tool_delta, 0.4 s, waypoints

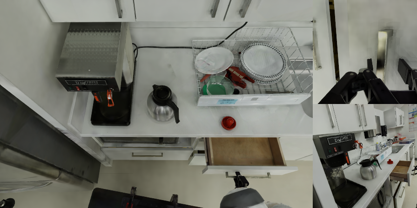R 411 1130 139, -2 49 87, 0 -87 49, 46. Camera 1023, -1 89 45, 100 1 0

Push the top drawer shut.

R492529567505497501501
